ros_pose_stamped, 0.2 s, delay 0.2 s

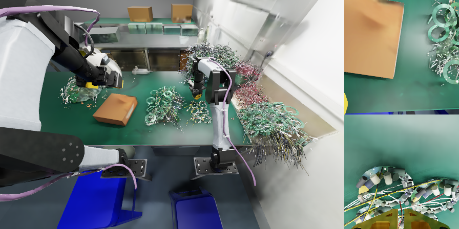R 443 -201 59, -14 -9 -99, 26 -96 5, 1. L 271 264 297, 44 -3 -90, -4 -100 1, 93. Camera -85 -1 552, 61 -2 -80, -3 -100 1
right_pose: {position: {x: 0.4428, y: -0.2013, z: 0.0590}, orientation: {x: 0.988, y: 0.131, z: -0.075, w: 0.033}}
right_gripper: {position: 0.0008}
left_pose: {position: {x: 0.2706, y: 0.2643, z: 0.2968}, orientation: {x: 0.974, y: -0.016, z: 0.228, w: 0.011}}
left_gripper: {position: 0.0930}

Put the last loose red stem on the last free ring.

right_pose: {position: {x: 0.4371, y: -0.1887, z: 0.0733}, orientation: {x: 0.988, y: 0.129, z: -0.077, w: 0.019}}
right_gripper: {position: 0.0000}
left_pose: {position: {x: 0.2704, y: 0.2642, z: 0.2969}, orientation: {x: 0.974, y: -0.017, z: 0.228, w: 0.011}}
